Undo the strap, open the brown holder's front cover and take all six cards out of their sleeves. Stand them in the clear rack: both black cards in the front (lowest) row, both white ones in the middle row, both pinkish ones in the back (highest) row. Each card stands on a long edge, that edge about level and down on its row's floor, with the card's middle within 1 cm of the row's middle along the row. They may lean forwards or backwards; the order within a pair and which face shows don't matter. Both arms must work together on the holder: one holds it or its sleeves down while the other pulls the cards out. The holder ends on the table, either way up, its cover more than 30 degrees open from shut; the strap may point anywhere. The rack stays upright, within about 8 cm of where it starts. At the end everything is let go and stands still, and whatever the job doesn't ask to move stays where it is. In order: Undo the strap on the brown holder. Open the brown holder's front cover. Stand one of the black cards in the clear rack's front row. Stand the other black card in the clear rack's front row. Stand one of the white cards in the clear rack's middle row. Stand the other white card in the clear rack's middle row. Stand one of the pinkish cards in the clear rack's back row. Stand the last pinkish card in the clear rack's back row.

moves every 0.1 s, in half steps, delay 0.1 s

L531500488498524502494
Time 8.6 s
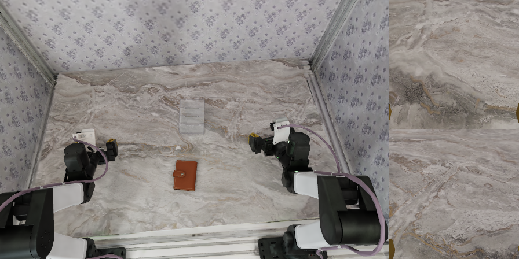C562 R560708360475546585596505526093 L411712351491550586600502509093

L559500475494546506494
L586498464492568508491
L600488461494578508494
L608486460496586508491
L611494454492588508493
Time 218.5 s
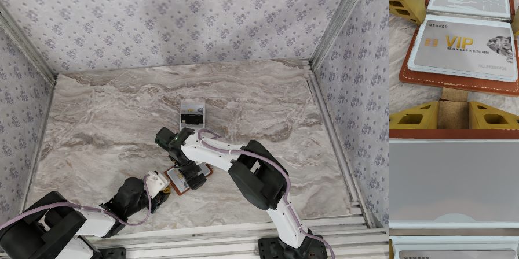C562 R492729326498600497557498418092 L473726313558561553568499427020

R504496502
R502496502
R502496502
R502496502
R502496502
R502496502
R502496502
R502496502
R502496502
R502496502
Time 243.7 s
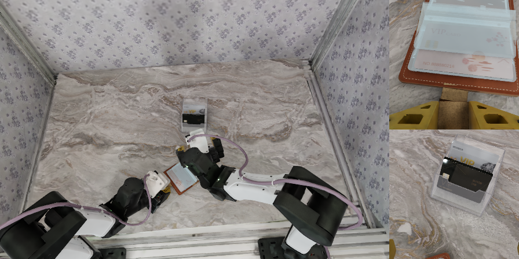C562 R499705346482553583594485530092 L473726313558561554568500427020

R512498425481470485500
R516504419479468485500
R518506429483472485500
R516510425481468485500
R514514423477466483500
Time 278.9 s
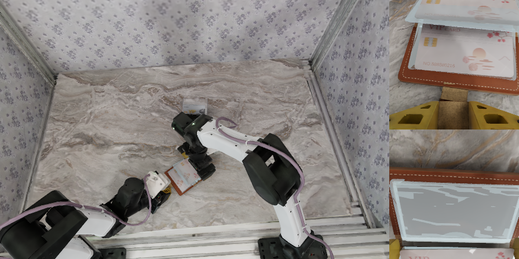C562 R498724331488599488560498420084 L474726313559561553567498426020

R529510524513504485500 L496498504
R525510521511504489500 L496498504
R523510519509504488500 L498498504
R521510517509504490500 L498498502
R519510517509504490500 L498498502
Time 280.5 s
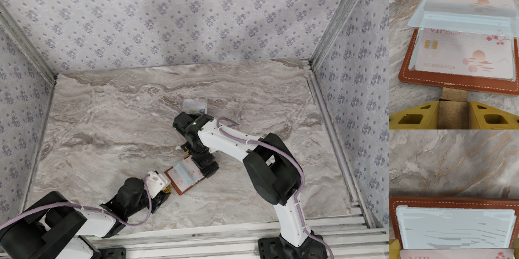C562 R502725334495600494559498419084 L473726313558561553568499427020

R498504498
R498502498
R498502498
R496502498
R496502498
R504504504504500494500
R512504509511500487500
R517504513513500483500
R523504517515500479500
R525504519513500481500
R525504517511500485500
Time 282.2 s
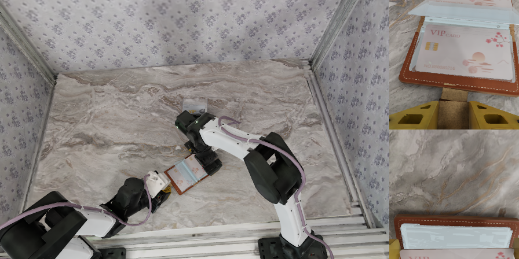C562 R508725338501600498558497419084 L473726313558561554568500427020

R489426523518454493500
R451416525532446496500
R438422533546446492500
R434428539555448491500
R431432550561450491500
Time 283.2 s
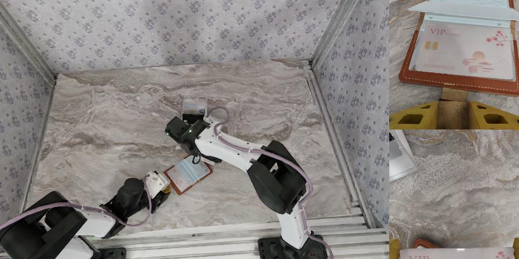C562 R510714348525586543591495458084 L473726313558561554568500427020

R414420568574452500500
R410416567574452500500
R406412565576452502500
R402404567576452504500
R411408553561464511500
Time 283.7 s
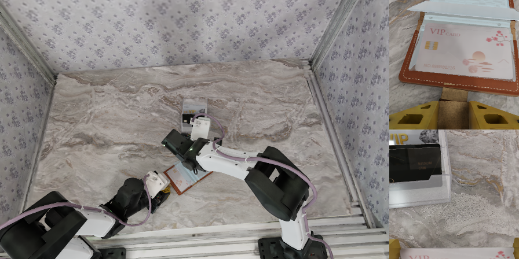C562 R505712356520566573598488484084 L473726313558561554568500427020

R418406542547474520500
R424408530537484526500
R435422519529488528500
R441430511525490527500
R443434509523490527500
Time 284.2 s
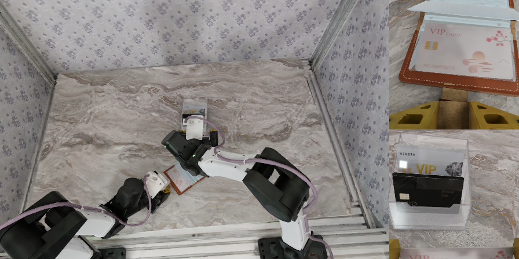C562 R501708360515556581599487491084 L473726313558561554568500427020

R449440509519492525500
R461456510515496521500
R475474511511500517500
R481484511507500512500
R487488509505500510500
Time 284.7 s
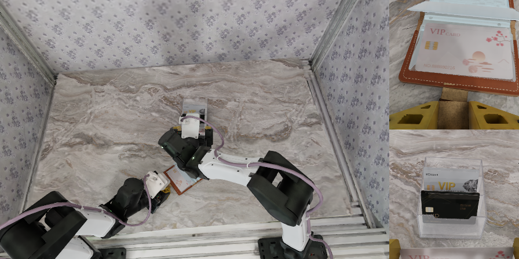C562 R496702361508551585600495493084 L473726313558561554568500427020

R490492505504500506500
R494496504
R496498502
hold
hold
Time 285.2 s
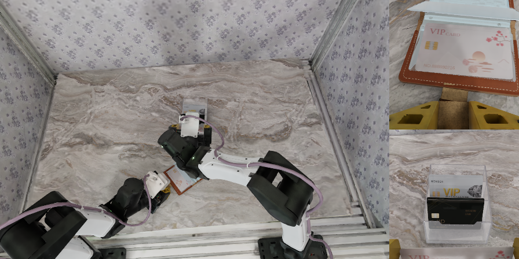C562 R495700361507550587600498493084 L473726313558561554568500427020

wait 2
R500504500
R500506500
R500506500
R505500524502502502500
R507494550504504506500
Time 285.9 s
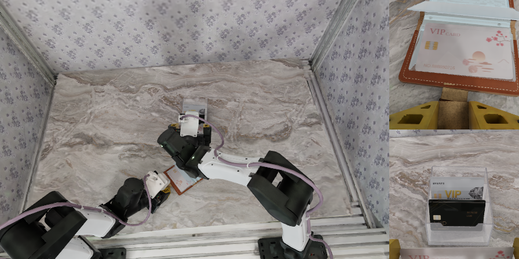C562 R495699362506549587600499493084 L473726313558561554568500427020

R512490575507506510500
R515494587507506510500
R517506591506504508500
R509508587506502506500
R504506584506500508500
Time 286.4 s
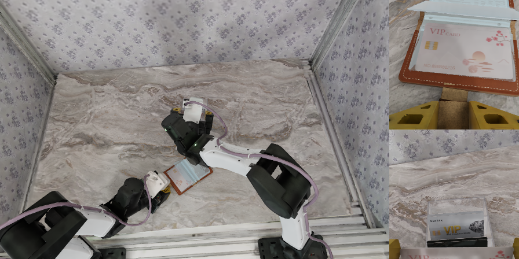C562 R497694376509543590599508487084 L473726313558561554568500427020

R503504586508498508500
R507504587507498510500
R509506589507498510500
R507506589507498510500
R505506588507498510500
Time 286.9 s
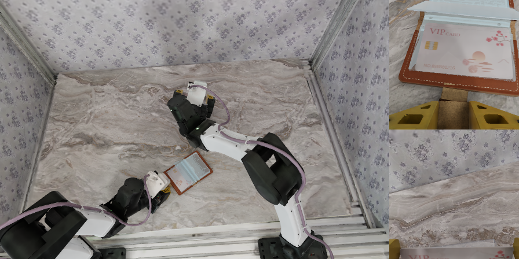C562 R499690392509537593597516484084 L473726313558561554568500427020

R503512562504496506500
R502522546502496504500
R502532534
R499542526
R503552516
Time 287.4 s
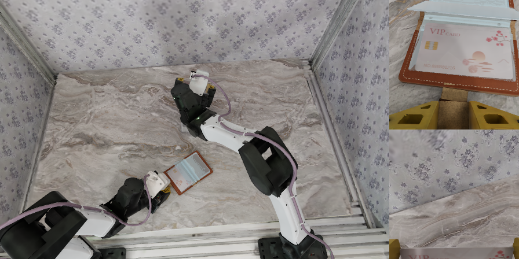C562 R499688399509533594596520483084 L473726313558561554568500427020

R504558508
R504562502
R506562500494496498500
R508570498492496496500
R508570496492496496500
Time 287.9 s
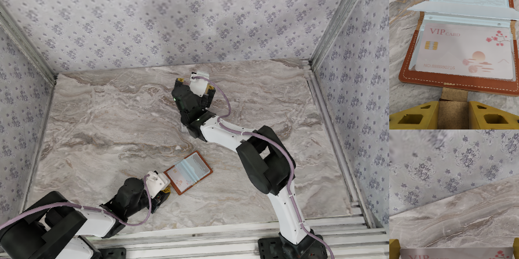C562 R499690400509532594596522484084 L473726313558561554568500427020

R510568497492496498500
R512568497492496496500
R512566497494496498500
R510562499494496498500
R512562499492496496500
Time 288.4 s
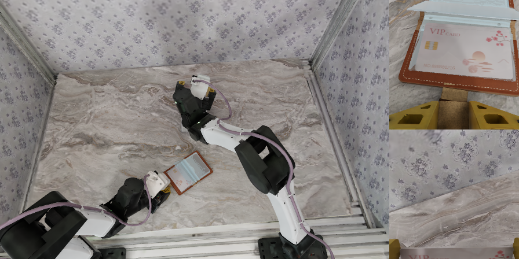C562 R500693399509532594596522484084 L473726313558561554568500427020

R516562499492496496500
R516560499492496496500
R514558499492496496500
R512550503492496498500
R512550503492496496500
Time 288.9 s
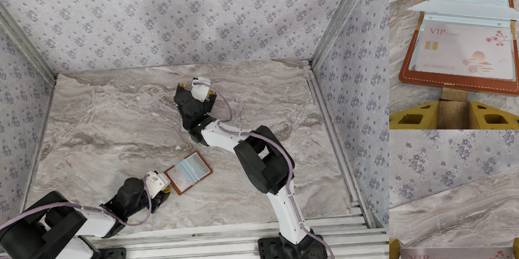C562 R500695399509531595596522484084 L473726313558561554568500427020

R512550503492496496500
R512550503492496496500
R510546503492496496500
R506532502494496498500
R500512500
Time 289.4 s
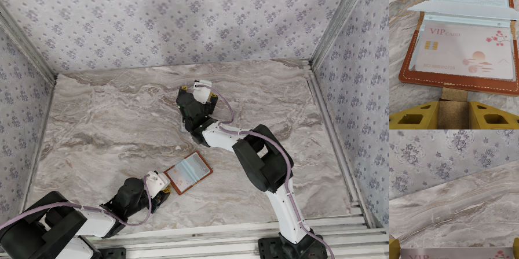C562 R502700399509534594597520484084 L473726313558561554568500427020

hold
R498494500
R500494500
R500496500
R502496500
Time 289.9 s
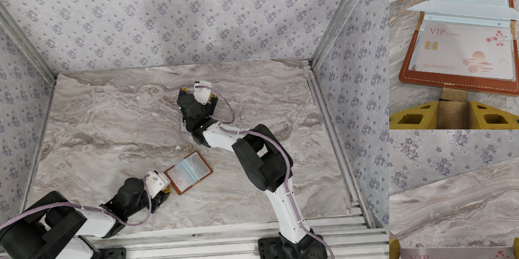C562 R502702399507535593597520485084 L473726313558561554568500427020

R502496500
R502496500
R502496500
R500496500
R500496500
R498502500500498494500
R494508498501498490500
R492514498501496486500
R490520497499496482500
R492522498499496486500
R492528498497496482500
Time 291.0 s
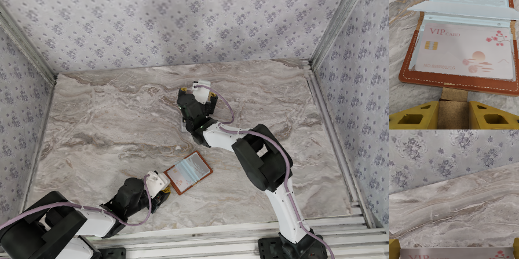C562 R501702399507534594598515487084 L473726313558561554568500427020

R490526497499496480500
R488524497499496482500
R488526497497496482500
R484524495499496480500
R484518495499496482500
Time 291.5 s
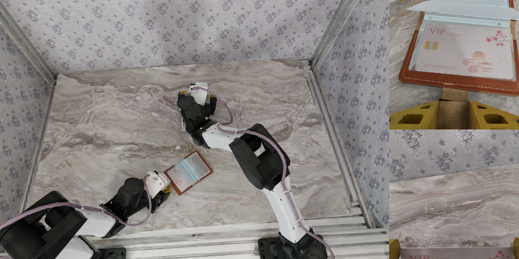C562 R501705399507535594599506490084 L473726313558561554568500427020

R484514495501498488500
R486508495500500492500
R486504497
R486504497
R486504497
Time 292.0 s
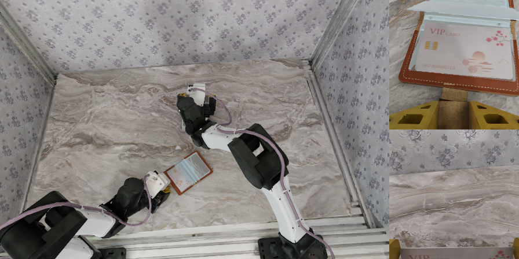C562 R501707399508535593600500492084 L473726313558561554568500427020

R488502497
R492500500
R496500500
hold
hold
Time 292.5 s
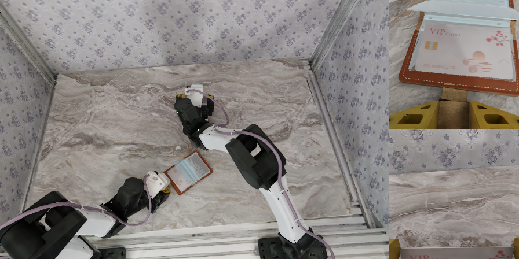C562 R499707399508534594600499491084 L473726313558561554568500427020

hold
R500500500500500500514
R500500500500500500509
R500500500500500500507
hold
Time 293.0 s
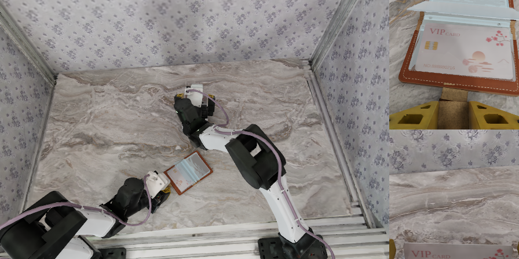C562 R499707399509534594600499491092 L473726313558561554568500427020

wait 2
R498484492
R499470484
R498456460
R499442438
R506440416496496498500
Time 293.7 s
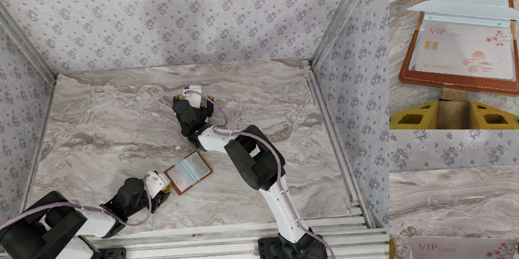C562 R498707395508535593600497493092 L473726313558561554568500427020

R509438406496492500500
R514450417496492500500
R520470415490488497500
R523486411486482493500
R523494409482478491500
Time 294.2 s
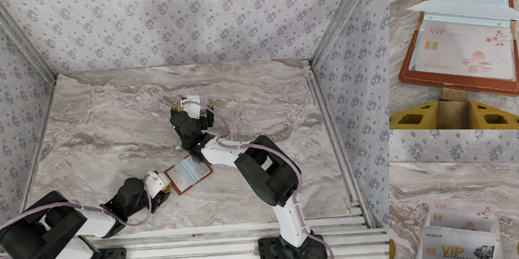C562 R498701379503538592600493500092 L473726313558561554568500427020

R513492407482472491500
R507492404480468491500
R507498406480468491500
R509502402479466489500
R511506400479466489500
